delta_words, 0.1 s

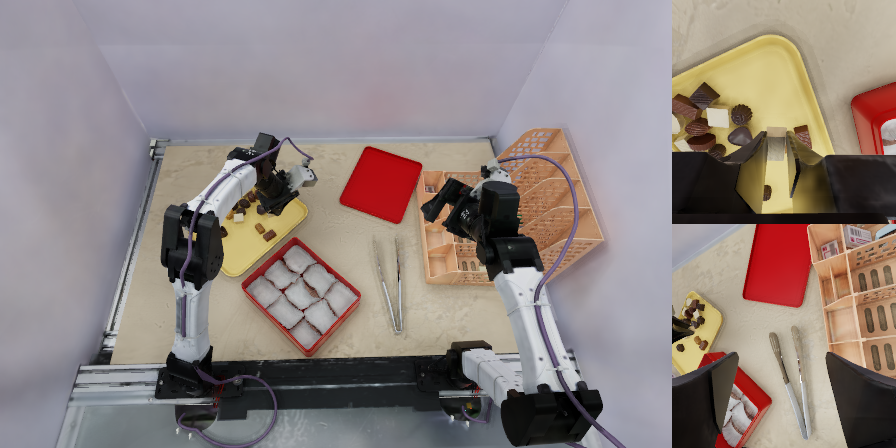R 258 727 461, -14 56 82, 89 42 -14, 87. L -145 903 582, 33 93 18, 42 3 -91, 20. Camera 979, 2 86 51, 100 -2 0

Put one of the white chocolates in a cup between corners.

R right 0 tipaway 0 L right 35 up 46 near 68 tipnear 1 ccw 10 tipright 2 close 13
